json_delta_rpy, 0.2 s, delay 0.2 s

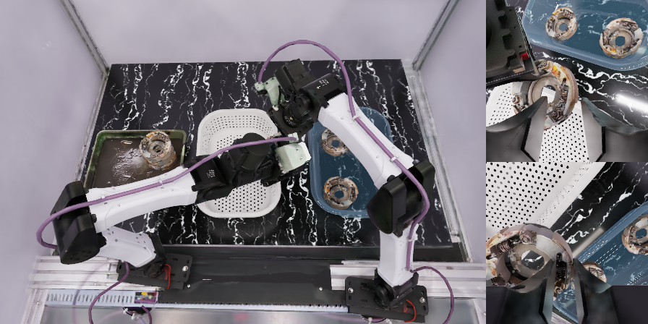R 335 -24 201, 26 31 -91, 77 -64 1, 20. L 250 -13 227, 58 -66 -47, -81 -47 -35, 41. Camera -161 -2 973, 47 10 -88, 13 -99 -4

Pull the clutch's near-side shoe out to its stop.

{"right": {"grip": 0.00}, "left": {"position": {"x": 4.4, "y": -4.9, "z": -6.5}, "rotation": {"roll": 0.1, "pitch": 0.0, "yaw": -0.1}, "grip": 0.48}}
